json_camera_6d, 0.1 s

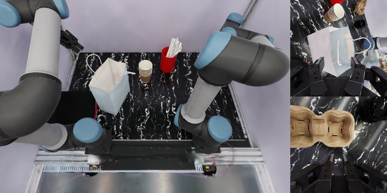R 397 -215 1036, -19 61 77, -81 34 -48, 16. L -317 -227 779, 65 51 57, 64 3 -76, 55. Camera 941, 0 -52 -86
{"right": {"position": [0.397, -0.215, 1.036], "rotation": [0.556, 0.713, -0.427, -0.808, 0.344, -0.478], "gripper": 0.016}, "left": {"position": [-0.317, -0.227, 0.779], "rotation": [0.406, -0.862, 0.303, 0.644, 0.034, -0.765], "gripper": 0.055}}

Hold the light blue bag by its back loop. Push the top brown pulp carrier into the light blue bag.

{"right": {"position": [0.398, -0.215, 1.042], "rotation": [0.518, 0.729, -0.447, -0.831, 0.307, -0.463], "gripper": 0.016}, "left": {"position": [-0.319, -0.226, 0.780], "rotation": [0.393, -0.867, 0.305, 0.628, 0.011, -0.778], "gripper": 0.055}}
